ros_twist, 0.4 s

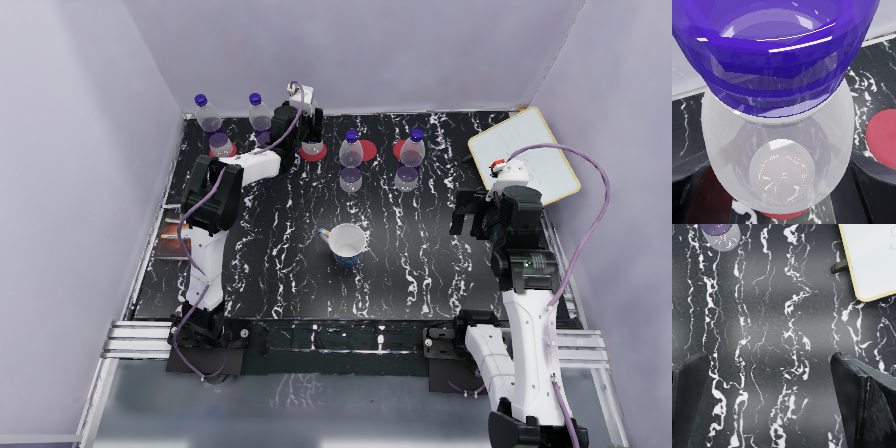R 226 -298 248, 86 2 -51, 2 -100 0, 91. L 595 108 133, 94 -25 -23, -26 -97 -1, 59. Camera -214 -38 958, 49 5 -87, 6 -100 -3

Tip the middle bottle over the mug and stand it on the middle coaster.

right_twist: {linear: {x: 0.000, y: 0.000, z: 0.000}, angular: {x: 0.00, y: 0.00, z: 0.00}}
right_gripper: {position: 0.091}
left_twist: {linear: {x: 0.000, y: -0.001, z: -0.024}, angular: {x: 0.00, y: 0.00, z: 0.00}}
left_gripper: {position: 0.019}
